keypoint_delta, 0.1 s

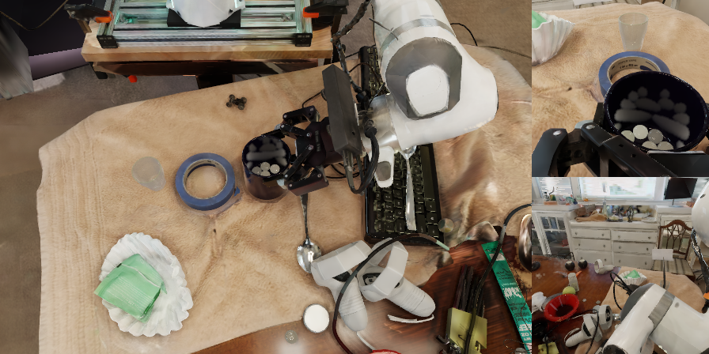R 2 558 315, -88 48 -4, -4 0 100, 83. Camera 641, 1 89 45, 100 -1 0

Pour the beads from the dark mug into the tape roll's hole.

R487465495518532543522531463
